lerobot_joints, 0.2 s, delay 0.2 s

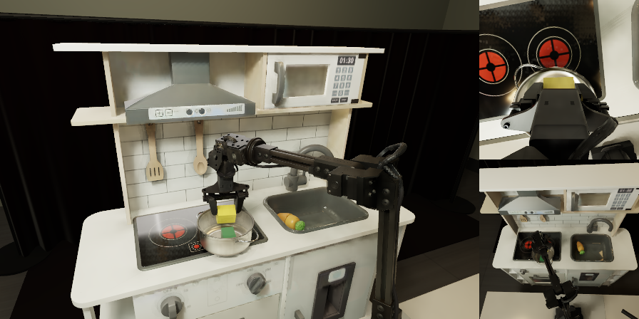R joints 21 9 -4 -9 77 36, 337 109 73, 17 -7 -98, -24 -97 3, 40. Camera -183 323 416, 84 -40 -38, -42 -91 2
{"j1.pos": 21.5, "j2.pos": 9.0, "j3.pos": -3.7, "j4.pos": -8.6, "j5.pos": 77.3, "j6.pos": 36.1, "grip.pos": 79}

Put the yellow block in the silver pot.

{"j1.pos": 21.8, "j2.pos": 9.1, "j3.pos": 0.3, "j4.pos": -8.1, "j5.pos": 73.0, "j6.pos": 37.0, "grip.pos": 0}
